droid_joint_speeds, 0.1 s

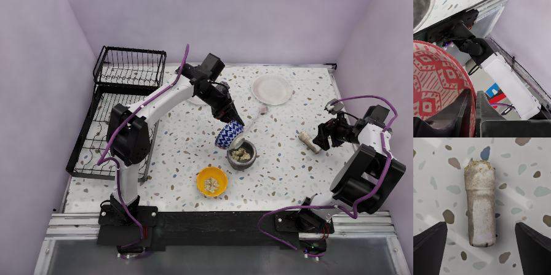R joints -34 84 53 -39 -44 -61, 300 -383 99, 59 44 -68, 60 -80 0, 63. L joints -36 113 104 -56 46 -63, 263 -66 226, -19 -75 -63, 35 -65 67, 6. Camera -195 32 942, 49 1 -87, 4 -100 1

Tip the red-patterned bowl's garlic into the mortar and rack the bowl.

[0.00, 0.00, 0.00, 0.00, 0.00, 0.00, 0.29, 0.17, -0.17, -0.02, -0.24, -0.35, 0.46, 1.00]
